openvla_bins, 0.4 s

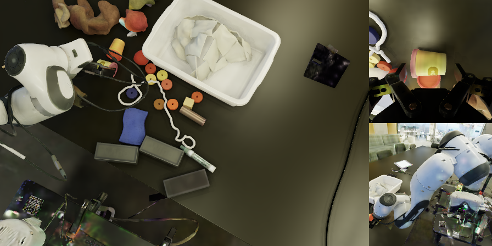R -259 -179 1091, 36 -12 92, -88 -37 30, 83. Camera 1029, 0 -29 -96

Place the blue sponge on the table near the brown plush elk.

127 128 128 128 128 128 240
